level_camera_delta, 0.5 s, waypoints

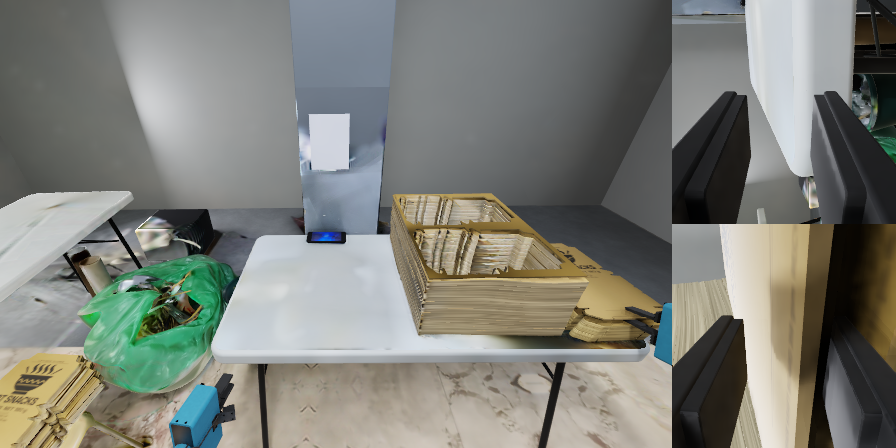R 782 602 545, -14 33 93, 2 94 -33, 25. L -262 664 403, 14 21 97, -4 98 -20, 20. Base. Camera 695, 0 50 87, 100 1 0

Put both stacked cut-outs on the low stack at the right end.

R503495487481500495499 L500500500500500500501 B500500502
